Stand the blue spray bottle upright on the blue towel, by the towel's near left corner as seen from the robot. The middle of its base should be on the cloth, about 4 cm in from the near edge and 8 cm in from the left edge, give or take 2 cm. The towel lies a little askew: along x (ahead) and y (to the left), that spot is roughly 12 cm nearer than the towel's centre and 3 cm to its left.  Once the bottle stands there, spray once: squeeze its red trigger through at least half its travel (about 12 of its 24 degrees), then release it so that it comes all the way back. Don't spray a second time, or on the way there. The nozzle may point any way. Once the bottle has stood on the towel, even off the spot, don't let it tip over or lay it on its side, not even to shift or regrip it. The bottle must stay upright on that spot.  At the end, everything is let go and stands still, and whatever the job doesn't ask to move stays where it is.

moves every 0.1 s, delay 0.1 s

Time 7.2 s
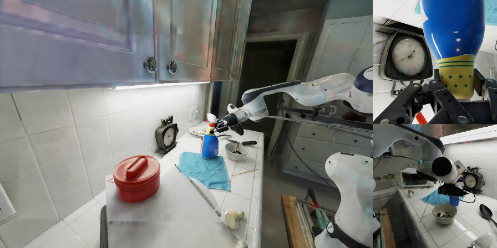C519 R538581444413545483519500402047e674509378

R501484495
R502485495
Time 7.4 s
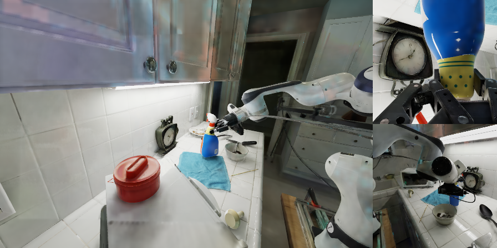C519 R538579444413545482520500402047e674508377

R502489496
R502494498
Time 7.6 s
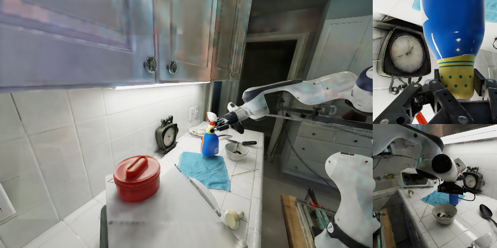C519 R539577443413545481521500402047e674508376

hold
hold
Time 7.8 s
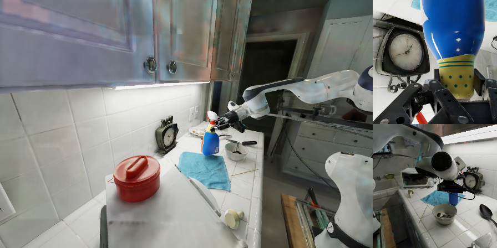C519 R539576443413546481521500402047e674507376

hold
hold
